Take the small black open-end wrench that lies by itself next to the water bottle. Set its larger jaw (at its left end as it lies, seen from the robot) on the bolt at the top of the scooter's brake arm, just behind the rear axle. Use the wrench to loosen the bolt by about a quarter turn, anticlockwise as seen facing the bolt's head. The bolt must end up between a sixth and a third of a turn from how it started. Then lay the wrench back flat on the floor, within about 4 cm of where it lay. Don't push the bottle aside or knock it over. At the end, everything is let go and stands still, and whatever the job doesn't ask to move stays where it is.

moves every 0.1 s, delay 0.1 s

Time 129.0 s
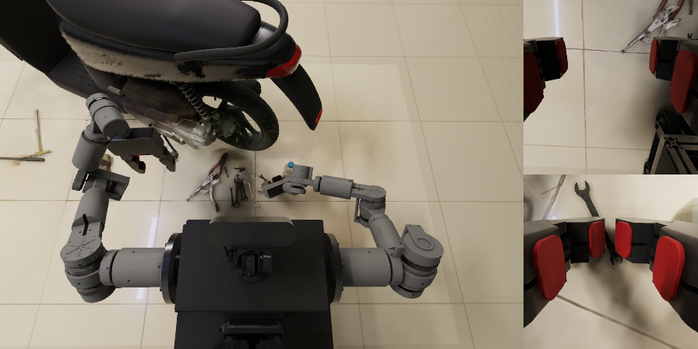C569 R518854373482590539592502538013e601731316 L393773362501600500600499501106e362710324

R504505498
hold
hold
hold
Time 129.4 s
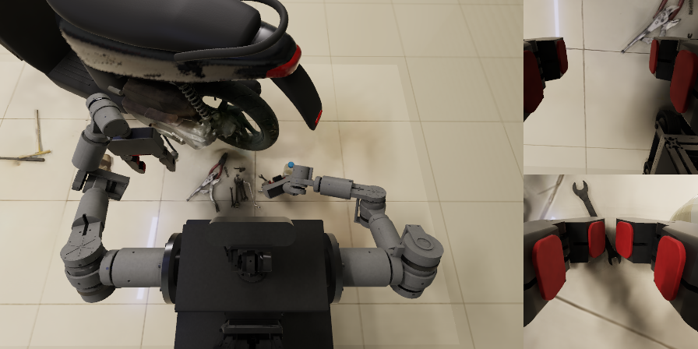C569 R519855373483590539592501538011e602732316 L393773362501600500600499501106e362710324

hold
hold
hold
hold
hold
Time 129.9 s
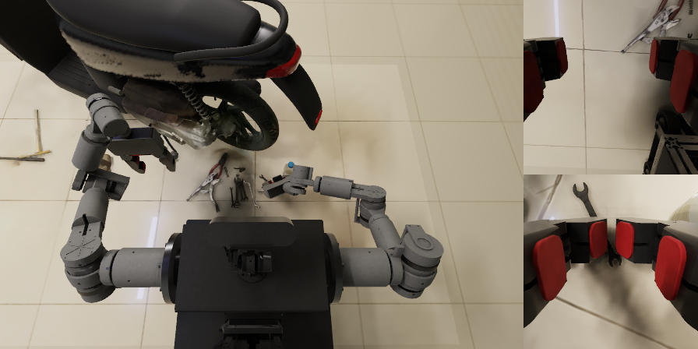C569 R519855373483590539592501538005e602732316 L393773362501600500600499501106e362710324

R499500500500500500506
R499500500500500500506
R501504498500500499506
R501502499500500500506
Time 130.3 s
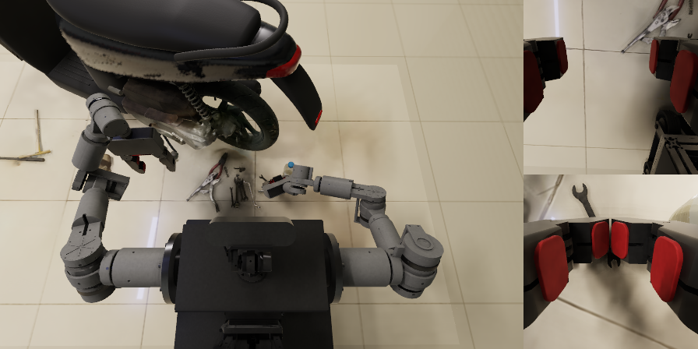C569 R519854373483590540592501538006e602732316 L393773362501600500600499501106e362710324

hold
hold
hold
R500500499500500500505
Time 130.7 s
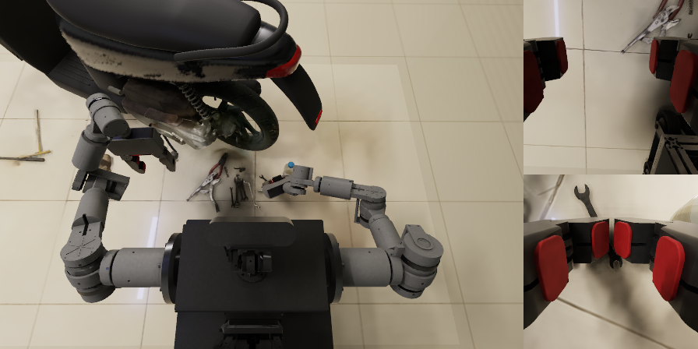C569 R519854373482590540592501538004e602732316 L393773362501600500600499501106e362710324

R500500500500500500505
R500500500500500499505
R500500500500500500506
R500500500500500500506
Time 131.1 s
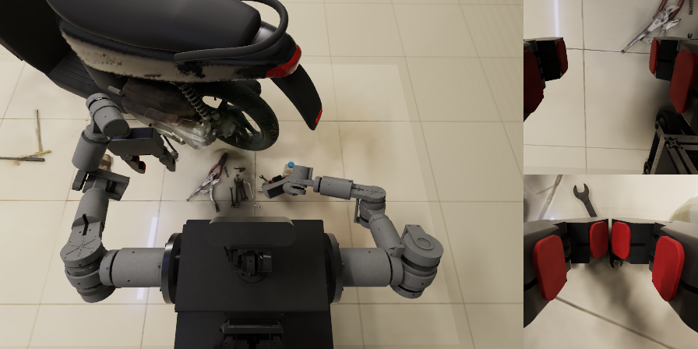C569 R519855373483590540592501538005e601732316 L393773362501600500600499501106e362710324

R499500500500500500506
R500500500500500500506
hold
hold
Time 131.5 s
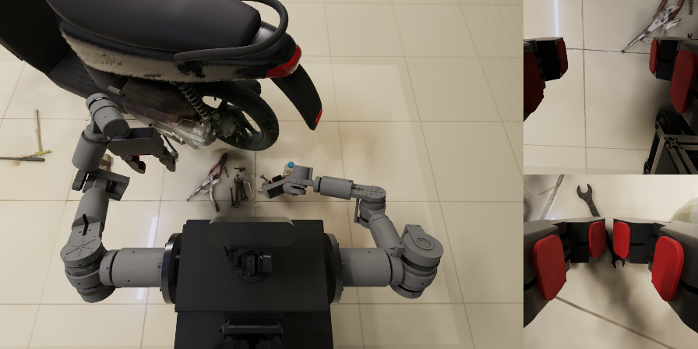C569 R519854373482590540592501538008e601732316 L393773362501600500600499501106e362710324

hold
R500500500500500500505
R500500500500500500506
R500500500500500500506
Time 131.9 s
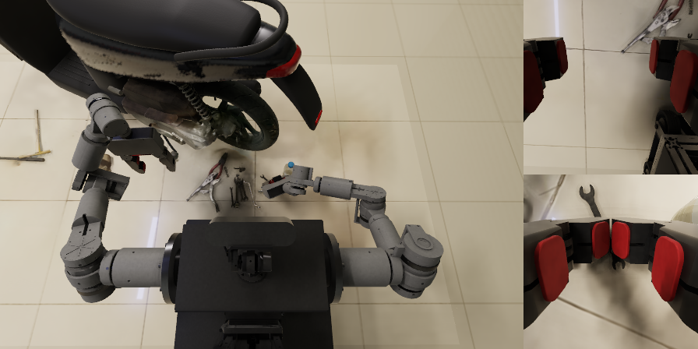C569 R519854373482590540592501538005e602732316 L393773362501600500600499501106e362710324

R500500500500500499506
R500500500500500500506
hold
hold
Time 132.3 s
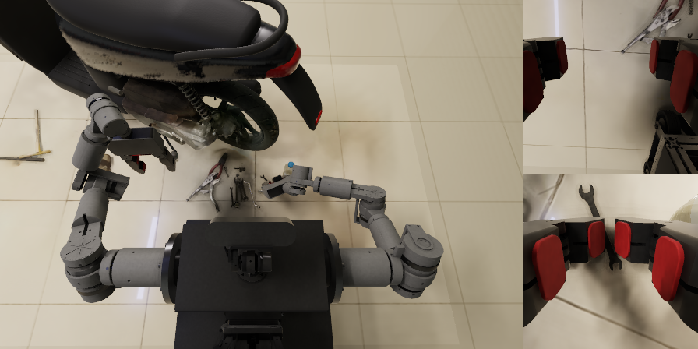C569 R519854373483590540592501538010e601732316 L393773362501600500600499501106e362710324

hold
hold
R500500500500500499506
R500500500500500499506
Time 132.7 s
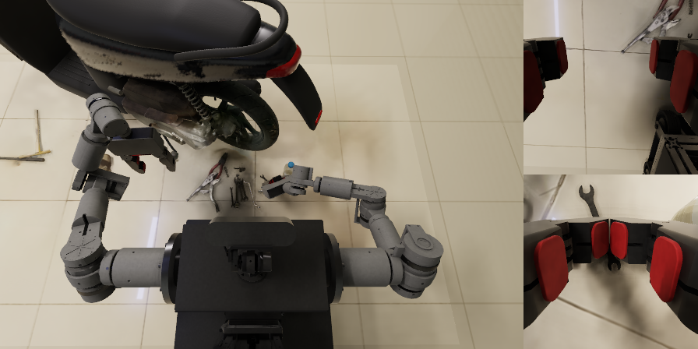C569 R519854373482590540592501538006e602732316 L393773362501600500600499501106e362710324

hold
hold
hold
hold
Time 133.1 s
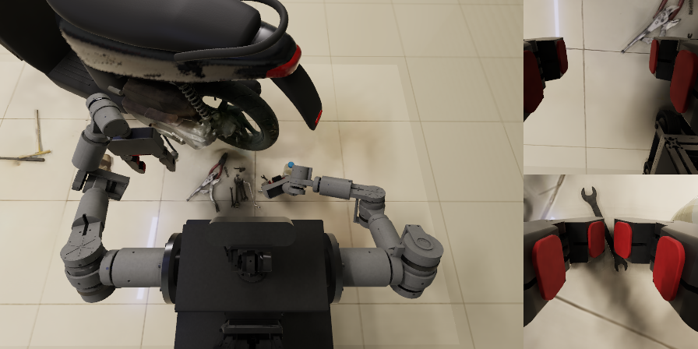C569 R519854373483590540592501538008e601732316 L393773362501600500600499501106e362710324

hold
hold
R500500500500500500506
R501500500500500500506
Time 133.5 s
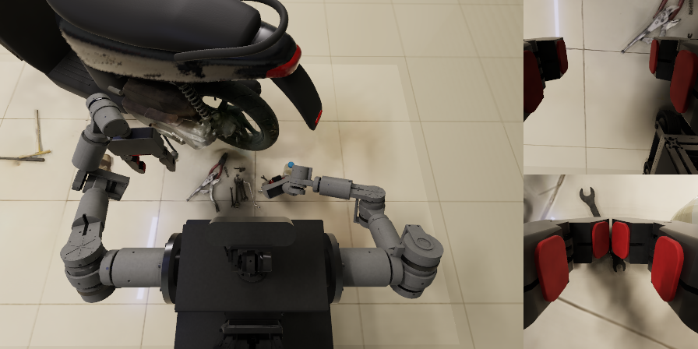C569 R519854373483590540592501538003e601732316 L393773362501600500600499501106e362710324

R500500500500500500506
R500500500500500500506
R500500500500500500506
R500500500500500500506
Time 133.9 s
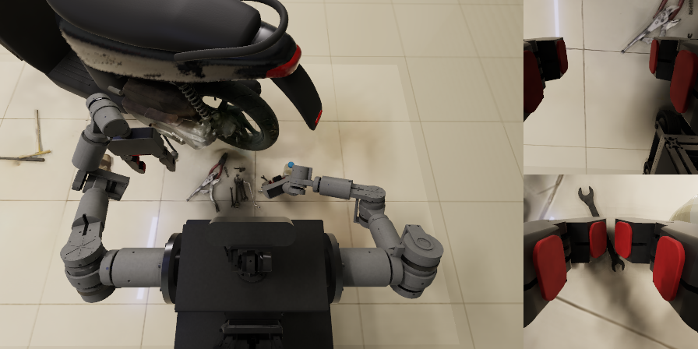C569 R519854373483590540592500538010e601732316 L393773362501600500600499501106e362710324

hold
hold
hold
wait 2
R503501498
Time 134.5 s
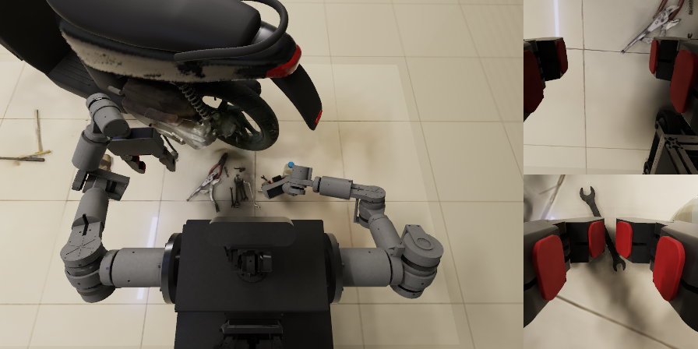C569 R519854373483590540592501538014e601732316 L393773362501600500600499501106e362710324

R503497498
R501491498500500500529
R500489497500500500529
R501491497504495503509
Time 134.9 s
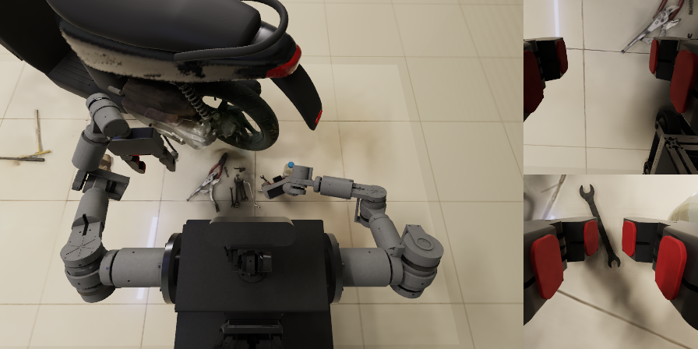C569 R519852371483591539592500539040e603731316 L393773362501600500600499501106e362710324

R503494498508490506500
R505496499510488507500
R505497498510488507518
R504494497510488507504
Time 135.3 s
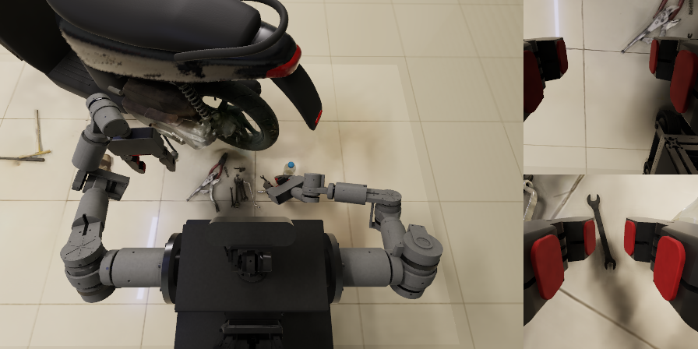C569 R520849371470584546586503551041e617734311 L393773362501600500600499501106e362710324

R505494495509488506515
R505494495510488507500
R505495494510489507505e528537416
R511498491510490507513e527511447
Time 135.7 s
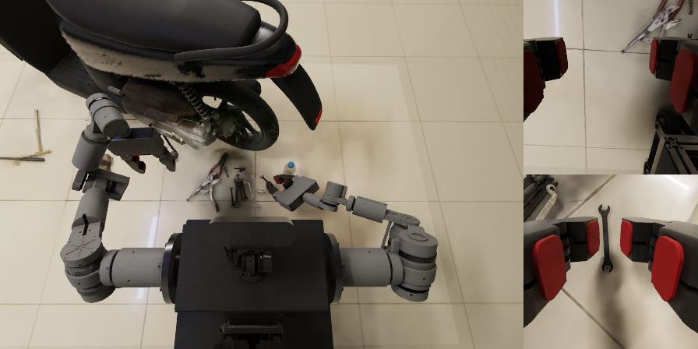C569 R520846370454573550575502566044e632742292 L393773362501600500600499501106e362710324

R507495492510489507500
R504497496511495509509
R503500498511503511505
R502503494510506512500
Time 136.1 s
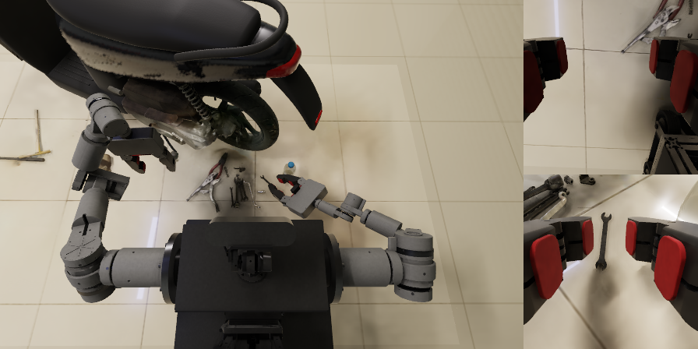C569 R524844369441558556569499573040e638746274 L393773362501600500600499501106e362710324

R501502494511506513515
R501500497512505513500
R500500498512505512500
R498498499507503507519
